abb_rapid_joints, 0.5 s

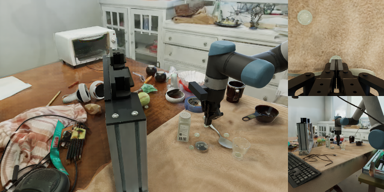R joints -193 -63 108 -134 -90 -73, 588 2 27, 0 0 -100, 87 -50 0, 1. Camera 316 595 498, 63 -59 -51, -69 -72 -2
MoveAbsJ [-193.0,-63.4,107.6,-134.5,-90.0,-73.1], vmax, fine, tool0;
g_MoveTo 1.1;

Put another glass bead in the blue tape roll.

MoveAbsJ [-192.4,-63.0,107.0,-134.1,-89.9,-72.4], vmax, fine, tool0;
g_MoveTo 0.0;
